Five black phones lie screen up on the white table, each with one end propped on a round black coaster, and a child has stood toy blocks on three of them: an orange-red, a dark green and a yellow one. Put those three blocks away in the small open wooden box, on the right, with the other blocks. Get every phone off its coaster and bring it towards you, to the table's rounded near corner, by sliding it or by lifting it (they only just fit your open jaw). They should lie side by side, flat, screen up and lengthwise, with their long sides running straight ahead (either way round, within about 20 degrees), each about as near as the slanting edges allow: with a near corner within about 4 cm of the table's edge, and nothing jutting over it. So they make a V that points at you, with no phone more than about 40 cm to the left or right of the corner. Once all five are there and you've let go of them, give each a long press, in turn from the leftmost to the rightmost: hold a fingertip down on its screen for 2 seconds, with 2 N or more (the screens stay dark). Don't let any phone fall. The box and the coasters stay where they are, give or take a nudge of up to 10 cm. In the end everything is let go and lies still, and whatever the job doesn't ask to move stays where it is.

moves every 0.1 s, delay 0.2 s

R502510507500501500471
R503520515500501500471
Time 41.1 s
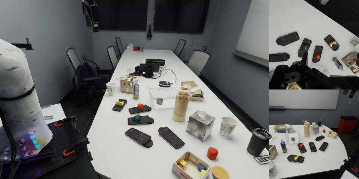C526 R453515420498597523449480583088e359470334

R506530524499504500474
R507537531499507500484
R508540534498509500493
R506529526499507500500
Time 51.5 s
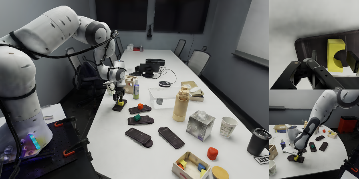C526 R473658506498600500547501588060e443514425

R501502501
hold
hold
hold
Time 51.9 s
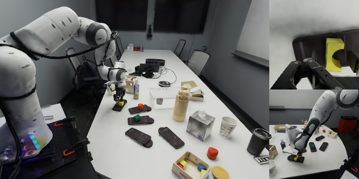C526 R473659507498600500546501589060e444515425

hold
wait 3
R499499499500500500460
R499499500500500500460
R499499500500500500460
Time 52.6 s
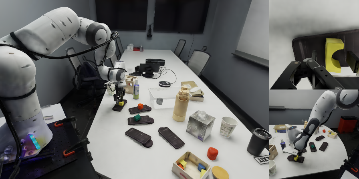C526 R473659507498600500545501589059e443515425

R499499499500500500460
R499499499500500500462
R500499499500500500471
R499499499500500500481
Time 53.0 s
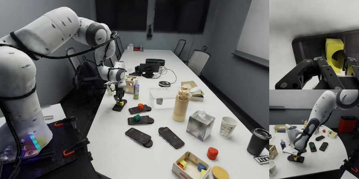C526 R473659507498600500545501589029e443515425

R499499499500500500484
R499500499500500500484
R499500499500500500484
hold
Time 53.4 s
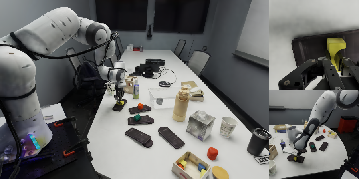C526 R473659507499600500545501589016e443514425

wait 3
R499487499
R499474499
R501461495500497500490
R503452490499495500490
R507453479499491501490
R511459468498487502490
R516470457497483502490
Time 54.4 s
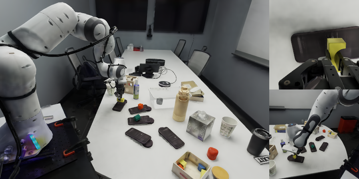C526 R475650508501600502542498591016e443509423

R518479451497480503490
R513486460498483502490
R513490461498482502490
R514492462499480501490
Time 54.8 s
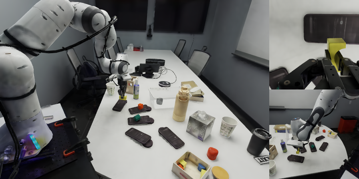C526 R480643500500600501529499596016e444501418

R512493468499482501490
R516494465500481500490
R519494464501479500490
R517494468501481500490
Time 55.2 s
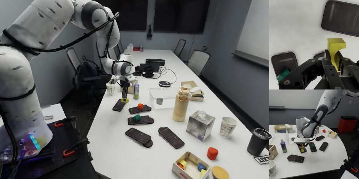C526 R486642488499600499510501599016e448497411

R518493466501480500490
R520493464500478500490
R516493470500481500490
R518493468501480500490
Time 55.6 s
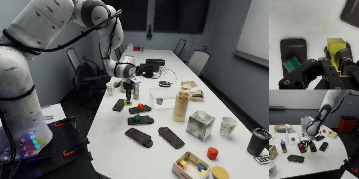C526 R493642477499600499491501600016e452495406

R520493466501479500490
R517493470501481500490
R520493467501480500490
R521493466501478499490
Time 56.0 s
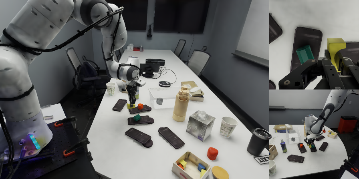C526 R499642467499600499472501596016e455494399

R518493471501481499490
R520493469501480499490
R521493467501479500490
R518492471501481500490
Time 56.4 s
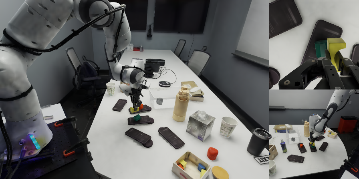C526 R505642457499600499454501589016e458493393

R521493469501480499490
R522493466501479499490
R519493471501481499490
R521493469501480499490
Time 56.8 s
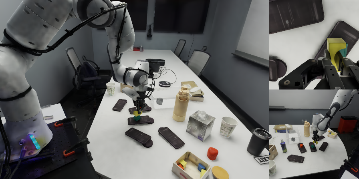C526 R511642447499600499438500579016e461492387

R523493467501478499490
R520493472501481499490
R522493470501480499490
R523494468500479499490
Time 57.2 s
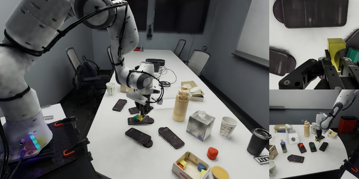C526 R517642438499600499426500567016e463492381

R521494472500481500490
R523495469500480500490
R525495467500479500490
R523496471500481500490
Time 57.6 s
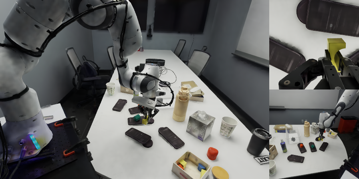C526 R524641427500600500413500550016e464492373

R525497469500480500490
R528498467500479500490
R526499472499481500490
R529500470499481500490
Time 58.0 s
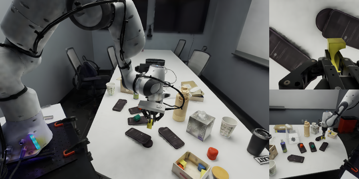C526 R529640416501600500405501532016e465492367

R531501469500479500490
R529501474500482501490
R531501470500481501490
R533501467500479500490
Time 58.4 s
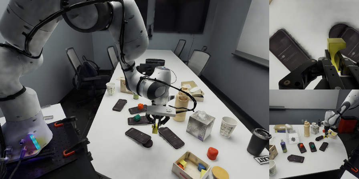C526 R535640406501600500401501513016e466493361

R531501472500482500490
R532501469500481500490
R534501467500479500490
R531501472500482500490
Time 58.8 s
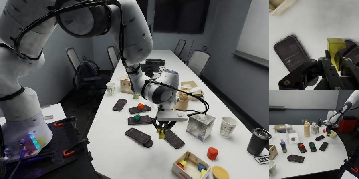C526 R541640396501600500400501494016e467495354

R533501469501481500490
R534501466501480500490
R531501470501482500490
R533501467500481500490
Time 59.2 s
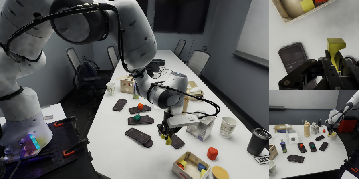C526 R546640388501600500403500477016e467498350

R534501465500480500490
R532501470500482500490
R534501467501484500490
R535502464501485500490
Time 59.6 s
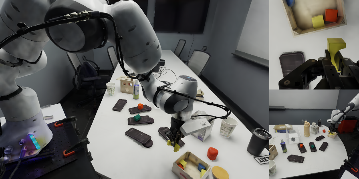C526 R554640377500600500410500456016e468501344

R536503462501486500490
R530503470501490500490
R527505473501494500490
R525506477501497500490
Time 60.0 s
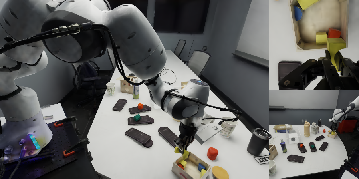C526 R561640367500600500418500442016e469506340

R524506478
R522506479
R520505481
R517507485
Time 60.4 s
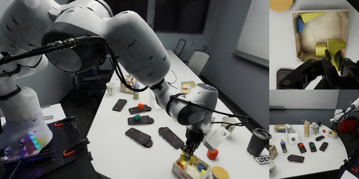C526 R565642361501600500421501439016e470510337

R514508489
R512509491
R511510491
R510510491
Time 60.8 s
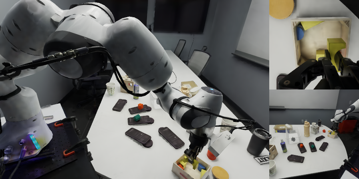C526 R568643358501600501421501438016e470513337

R510509491
R510506491
R510503491
R510501491
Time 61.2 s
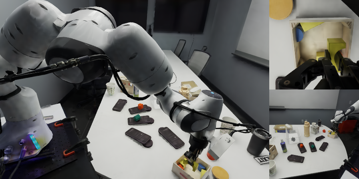C526 R568646358500600502421501438016e471515336

R510500492
R509500492
R508501493
R506501496
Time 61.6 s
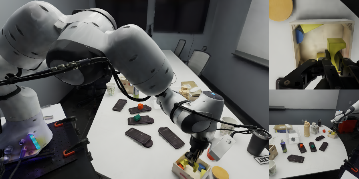C526 R569647357501600501421501439016e471516336

R503501499
R501500501
R500500502
hold
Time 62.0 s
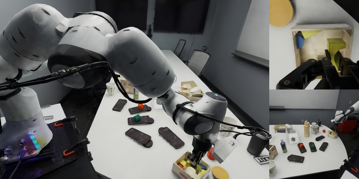C526 R570647355500600501421501439016e472518336

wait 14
R498504500
R498509499
R498509499
R498511497
R499512496
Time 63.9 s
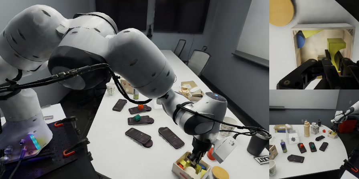C526 R570647356500600501421501439016e472519336

R500512495
R500512494
R501513494
R502513494
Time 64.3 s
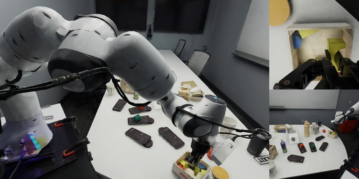C526 R569650355499600501421500439016e472520335

R504511495
R505508497
R507506498
R507504498
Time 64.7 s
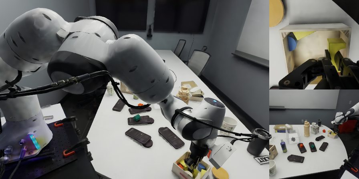C526 R568652354498600501421499439016e472521335

R507504498
R507504498
R506504499
R504504500
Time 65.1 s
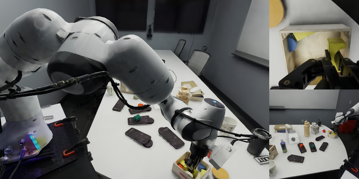C526 R568652353499600501421500439016e472521335

R503502501
R503501501
R503500501
R502499500
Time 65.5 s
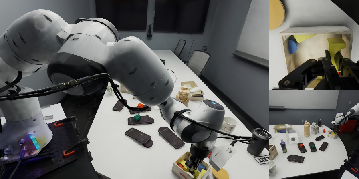C526 R569653353500600501420501439016e472522335

hold
hold
hold
hold
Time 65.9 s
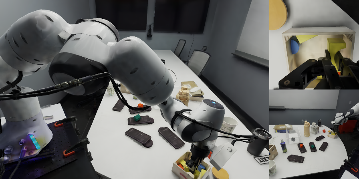C526 R569653353501600501421501439016e472522335

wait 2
R499503501
R499506501
R499508500
R499509500
R499509500
R498509501
R498508501
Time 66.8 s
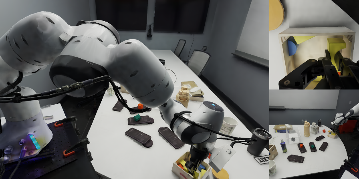C526 R569655353500600501421501439016e473523335

R498508502
R499505501
R500503501
hold
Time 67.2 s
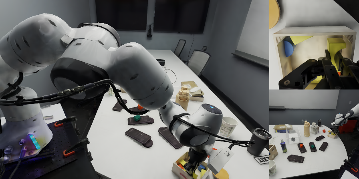C526 R567658353499600501421500439016e473524335

hold
hold
R501499501499500499514
R500498501499500500509
